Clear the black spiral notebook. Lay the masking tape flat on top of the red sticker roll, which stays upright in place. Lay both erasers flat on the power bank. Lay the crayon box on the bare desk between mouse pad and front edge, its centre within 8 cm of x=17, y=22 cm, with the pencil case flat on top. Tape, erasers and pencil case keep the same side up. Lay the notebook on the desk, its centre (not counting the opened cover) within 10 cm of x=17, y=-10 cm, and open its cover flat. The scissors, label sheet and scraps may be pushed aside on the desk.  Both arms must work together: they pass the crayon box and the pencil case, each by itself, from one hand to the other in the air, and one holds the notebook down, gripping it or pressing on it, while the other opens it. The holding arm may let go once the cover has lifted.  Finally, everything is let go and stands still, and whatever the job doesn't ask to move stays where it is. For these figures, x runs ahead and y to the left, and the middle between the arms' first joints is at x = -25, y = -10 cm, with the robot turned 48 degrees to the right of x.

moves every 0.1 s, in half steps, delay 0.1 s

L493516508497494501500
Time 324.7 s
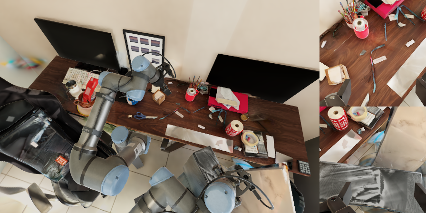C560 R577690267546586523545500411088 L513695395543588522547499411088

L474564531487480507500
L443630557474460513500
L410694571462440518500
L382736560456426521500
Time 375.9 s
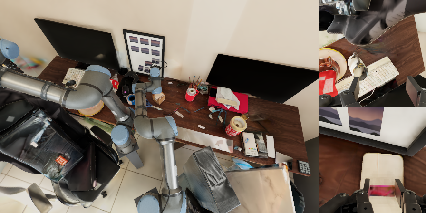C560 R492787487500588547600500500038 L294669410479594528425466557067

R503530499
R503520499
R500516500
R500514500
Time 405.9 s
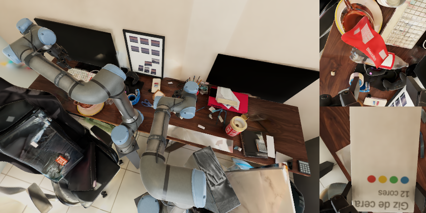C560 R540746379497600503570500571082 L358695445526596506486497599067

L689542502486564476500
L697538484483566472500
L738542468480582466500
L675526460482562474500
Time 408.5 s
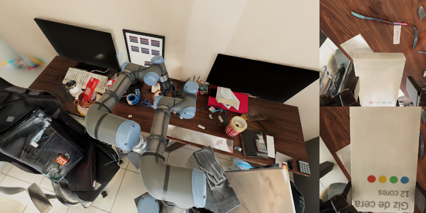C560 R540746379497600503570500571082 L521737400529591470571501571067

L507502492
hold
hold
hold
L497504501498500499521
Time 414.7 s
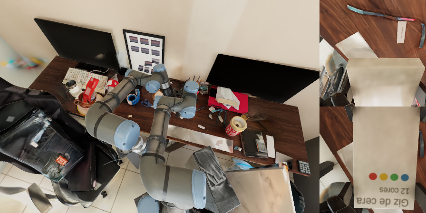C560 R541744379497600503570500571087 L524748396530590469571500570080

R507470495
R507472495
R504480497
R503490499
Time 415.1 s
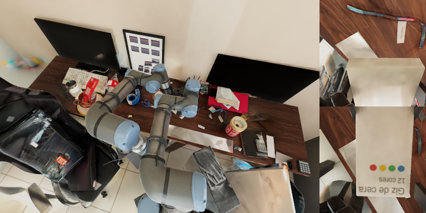C560 R542739378497600503570500571087 L524748396530590469571500570080

hold
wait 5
R524502506502504501500
R590504520503514499500
R687512531505530498500
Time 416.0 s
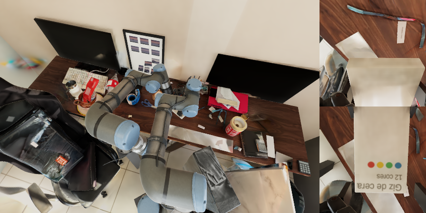C560 R545738378497600504571500570087 L524748396530590469571500570080

R778526522505544496500
R702524507504532497500
R738534479503536495500
R791546442506542494500
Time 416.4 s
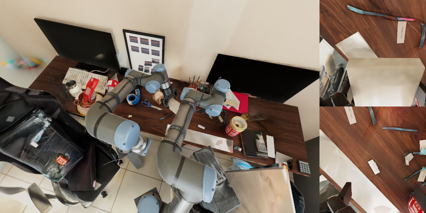C560 R585741382500600507585496553087 L524748396530590469571500570080

R755540445503536495500
R735548416503534495500
R736554389503536495500
R705548399503532495500
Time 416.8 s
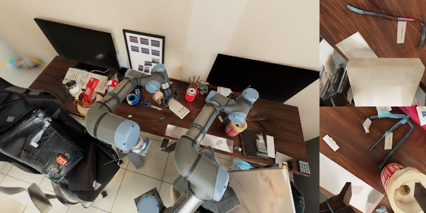C560 R632749369506599509595492531087 L524748396530590469571500570080

R644540413501522498500
R594526438501514498500
R579524445501512498500
R516510488
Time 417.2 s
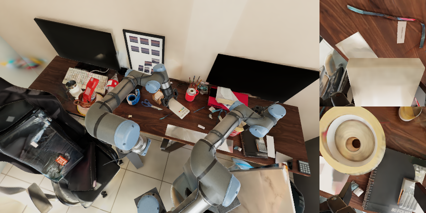C560 R660755353509599509598490516087 L524748396530590469571500570080

hold
hold
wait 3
R540534477505512503500
R627608415517538503500
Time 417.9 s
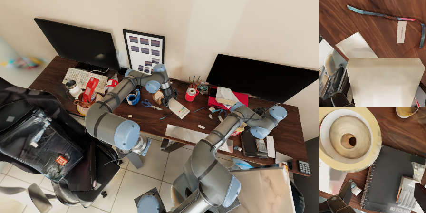C560 R662757352509599509598489515087 L524748396530590469571500570080

R700672350528560504500
R643626383521544503500
R591586415514530503500
R534530468506512501500
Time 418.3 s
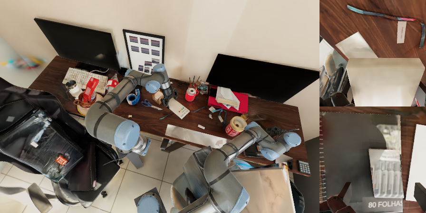C560 R688780332511598519599491486087 L524748396530590469571500570080

R526522473504508500500
R502496501
R500496500
R500494500
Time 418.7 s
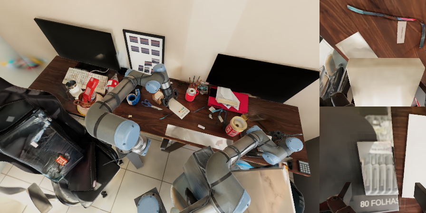C560 R692784329512597521598492482087 L524748396530590469571500570080

R500494500
R500496500
hold
hold
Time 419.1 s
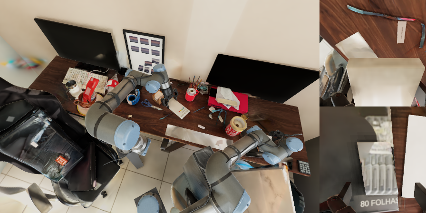C560 R692784329512597521598492482087 L524748396530590469571500570080

hold
L495500504
L485502515500494500490
L465504531500486500490
L445508545502478501490
L427512558502472501490
L411516565502466501490
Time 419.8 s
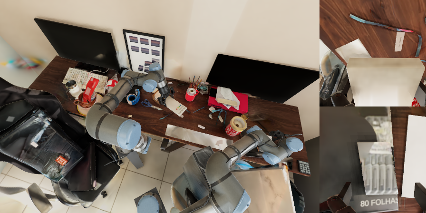C560 R692784329512597521598492482087 L517749402533590472564500577080

L393518569502462501490
L378522567503458502490
L364524564503454502490
L354528556503448502490
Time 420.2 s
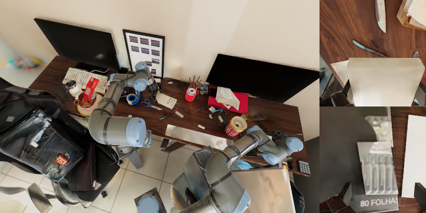C560 R692784329512597521598492482087 L497752414538591482543500590080

L346528547503446502490
L339532534503444504490
L338534520503444504490
L339536506503442504490
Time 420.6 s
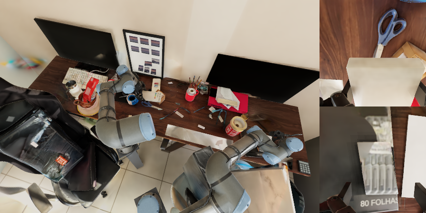C560 R692784329512597521598492482087 L469758422540592498510498599080

L345536494503442504490
L349538483502442505490
L358538471500444504490
L367538463500444504490
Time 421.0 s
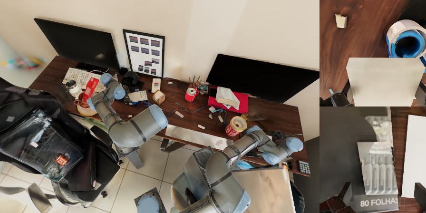C560 R692784329512597521598492482087 L440765421535593513473497596080

L380538456501446503490
L394538452501450503490
L406534450501454503490
L419532452498458503490
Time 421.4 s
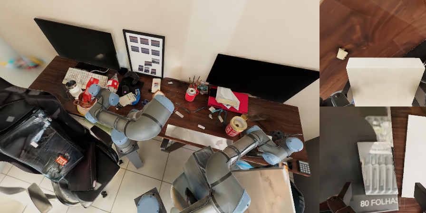C560 R692784329512597521598492482087 L418772413527593524443496582080

L431528455498462503490
L445526458499468502490
L458520465499474502490
L471516475499482502490
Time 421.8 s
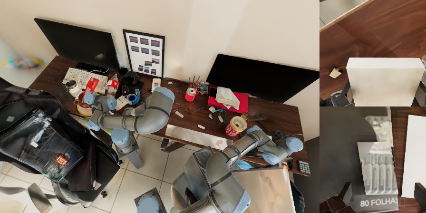C560 R692784329512597521598492482087 L406777405520594528426495567080

L481510485499488502490
L492504493
hold
hold
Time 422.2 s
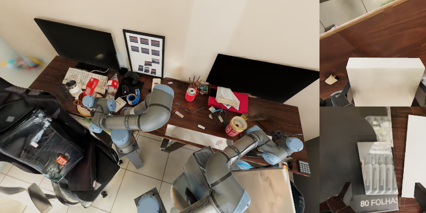C560 R692784329512597521598492482087 L403778402517594529421495562080

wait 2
L502526497501496494490
L509572489506486485490
L512586486506482481490
L509554491505488487490
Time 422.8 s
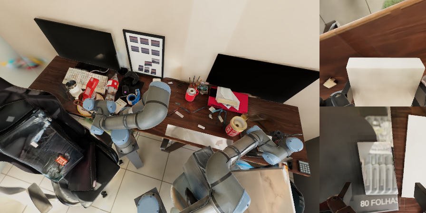C560 R692784329512597521598492482087 L404786401521592532418498557080

L503514499
hold
hold
hold
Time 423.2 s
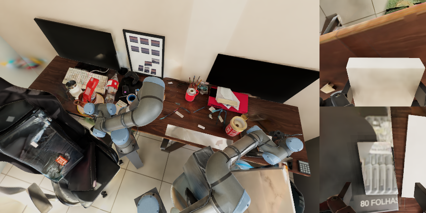C560 R692784329512597521598492482087 L405790400523591534416501555080

L498510499
L499520497
L499528497
L499528497
L498524499
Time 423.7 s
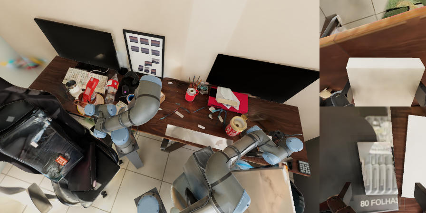C560 R692784329512597521598492482087 L405794400523591534416501555080

L500522500
L500520500
L501520498
L501512498500500500514
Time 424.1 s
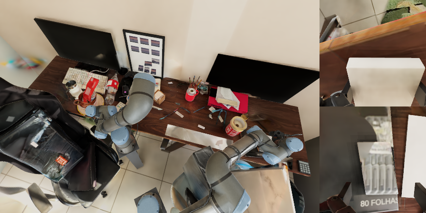C560 R692784329512597521598492482087 L405798400523591534416501555080

L500504500500500500508
L500500500500500500508
L500500500500500500505
hold
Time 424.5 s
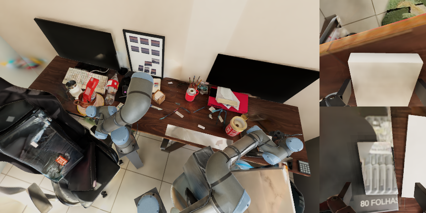C560 R692784329512597521598492482087 L405799400523591534416501555087

hold
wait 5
L500490500
L500480500
L497472501
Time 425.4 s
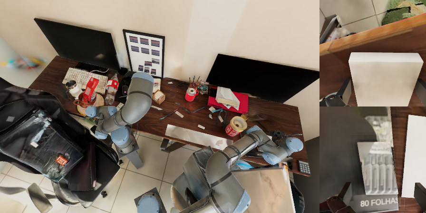C560 R692784329512597521598492482087 L405798400523591534416501555088

L498472499
L498472499
L500472500
L499472502
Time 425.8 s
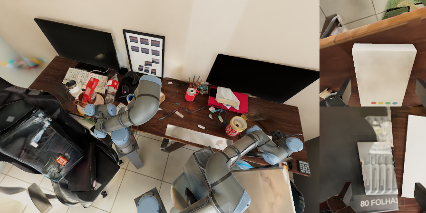C560 R692784329512597521598492482087 L405793400523591534416501555088

L500472500
L500482500
L498494499
L498500499
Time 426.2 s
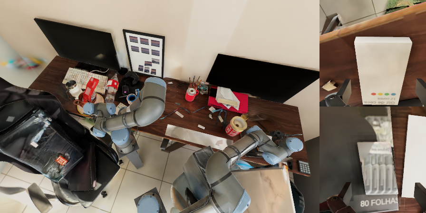C560 R692784329512597521598492482087 L405789400523591534416501555088

hold
hold
hold
hold
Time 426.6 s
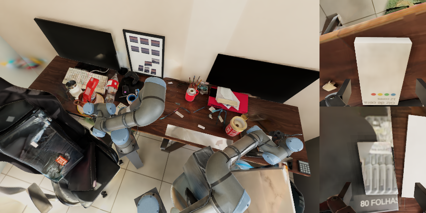C560 R692784329512597521598492482087 L405789400523591534416501555088

R500508500500500500492
R500518500500500500492
R500526500500500500493
R500532500
R500532500
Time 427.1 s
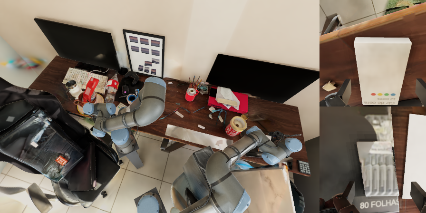C560 R692786329512597521598492482080 L405789400523591534416501555088

R500530500
R498528499
R498526499
R498524499
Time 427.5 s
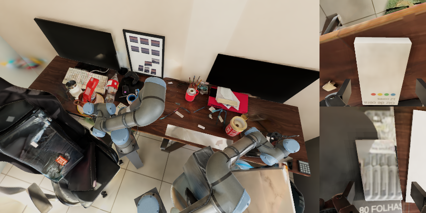C560 R692790329512597521598492482080 L405789400523591534416501555088

R500524500
R500518500500502500460
R500512500500502500460
R498506499500500500460
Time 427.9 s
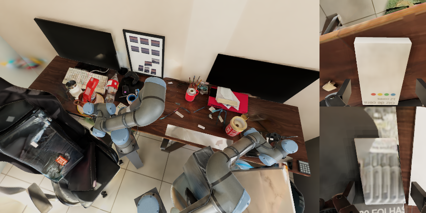C560 R692793329512597521598492481072 L405789400523591534416501555088

R500502500500500500460
R500502500499500502460
R500502500499500502460
R500502500500500500460
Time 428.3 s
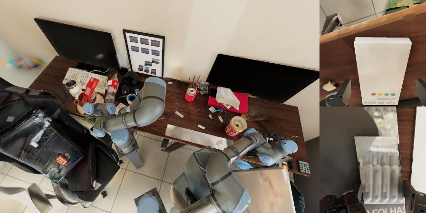C560 R692793329512597521598492481060 L405789400523591534416501555088

hold
hold
hold
hold
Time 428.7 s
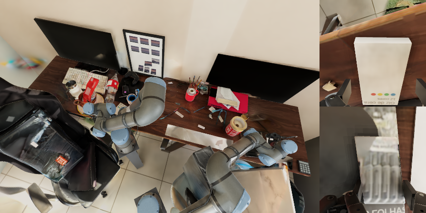C560 R692793329512597521598492481060 L405789400523591534416501555088

R498494499
R500486500
R500478500
R503468502
R502464501
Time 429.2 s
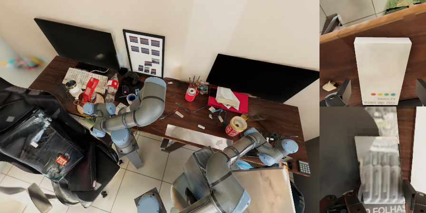C560 R692792329511597521598492481060 L405789400523591534416501555088

R503462502
R502462501
R503460502
R502472501
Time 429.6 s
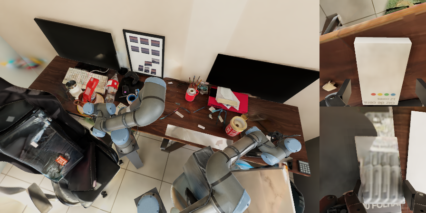C560 R692786329511597521598492481060 L405789400523591534416501555088

R503484502
R502494501
R502494501
R502494501
R502494501
R502496501
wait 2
L507498504500504500500
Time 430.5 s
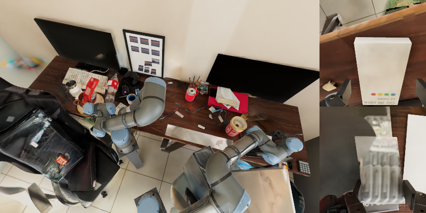C560 R692784329512597521598492481060 L405788400523591534416501555088

L524490514501514498500
L553476525502528497500
L582464534502540497500
L607454534503550495500
L628446530501556494500
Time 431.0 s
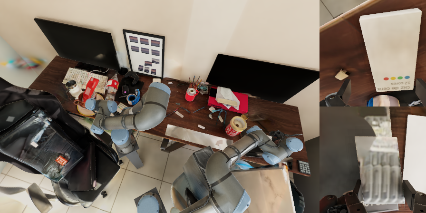C560 R692784329512597521598492481060 L415784404531590530428502569088

L639440518501560494500
L645438503499562493500
L642438488499560493500
L633442476499556493500
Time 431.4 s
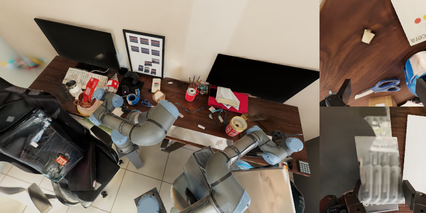C560 R692784329512597521598492481060 L441773407544588515459505591088

L613450469500548496500
L586462470500536496500
L553476479499522497500
L524488490500510500500
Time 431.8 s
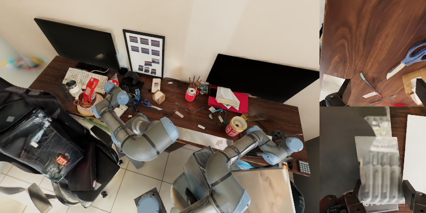C560 R692784329512597521598492481060 L460765402550587501487506599088

L505496498
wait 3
L503496502500502500500
L516488504501508498500
L535474511501516498500
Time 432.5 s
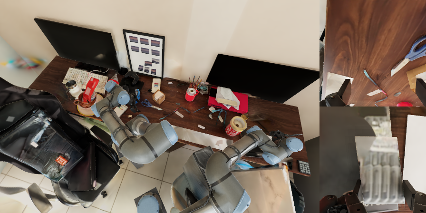C560 R692784329512597521598492481060 L462763401550587499490506599088

L556462515504524497500
L575450517504532497500
L592444515503538495500
L610440508501542494500
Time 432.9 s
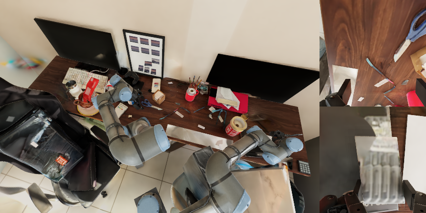C560 R692784329512597521598492481060 L473756404550586493507504600088

L623440502501542494500
L633442492501544494500
L636446482501542494500
L636452470501540494500
